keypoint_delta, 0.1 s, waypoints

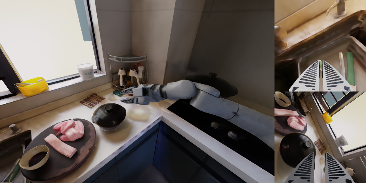R -75 362 505, -79 42 44, -5 -76 65, 34. L -751 618 247, -49 72 49, 87 34 37, 7. Base. Camera 580, 1 54 84, 100 -1 0

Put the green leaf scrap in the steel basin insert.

R500500500500503497500495502 L499504497499498500506502503
